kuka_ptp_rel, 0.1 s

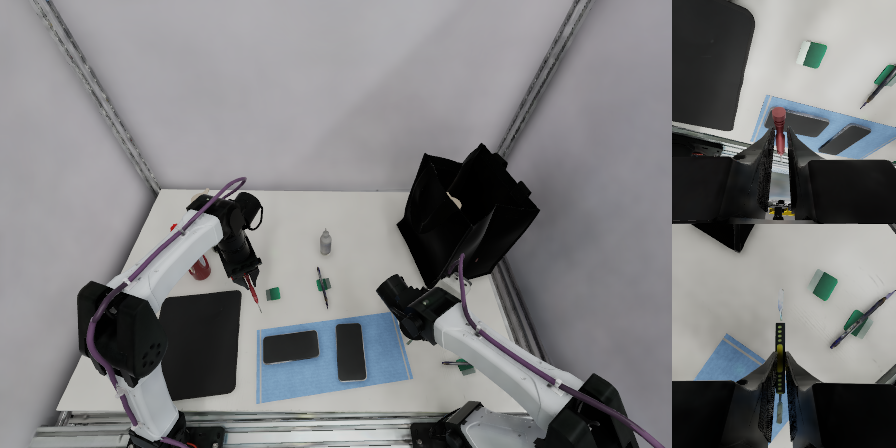R joints 34 75 50 -58 42 76, 232 -258 107, 45 -50 -74, -72 -69 3, 9. L joints -20 110 99 -76 -3 -47, 323 174 138, 7 3 -100, 46 -89 1, 10. Camera -49 -19 842, 62 -3 -79, -2 -100 2

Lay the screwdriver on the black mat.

R: PTP_REL {A1 1.93, A2 0.38, A3 0.58, A4 0.18, A5 -0.24, A6 -0.49}
R: GRIP(0.0)
L: PTP_REL {A1 0.61, A2 -1.48, A3 -1.26, A4 -0.21, A5 -0.14, A6 -1.48}
L: GRIP(0.0)
